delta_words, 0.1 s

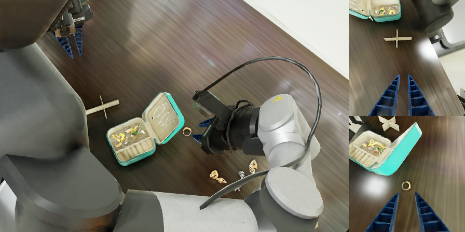R 59 915 425, -55 76 34, 52 0 85, 30. L -240 852 609, 16 86 -48, -95 0 -32, 15. Camera 955, 0 89 45, 100 0 0

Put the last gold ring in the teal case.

R left 8 down 9 away 4 open 1 L open 1
